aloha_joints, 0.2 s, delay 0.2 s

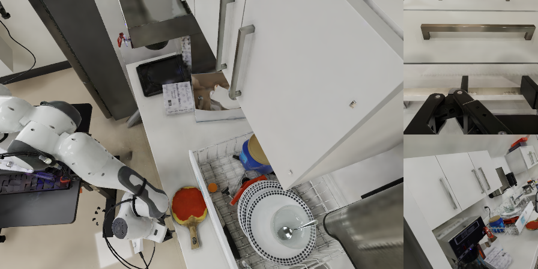R joints -22 62 -10 -93 81 155 -117, 579 -325 -117, 41 13 -90, -28 96 1, 66. Camera 706 -511 1120, 4 45 -89, 100 -8 0
[-0.384, 1.078, -0.171, -1.627, 1.405, 2.699, -2.048, 0.76]

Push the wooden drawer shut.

[-0.387, 1.112, -0.165, -1.581, 1.414, 2.706, -2.045, 0.76]
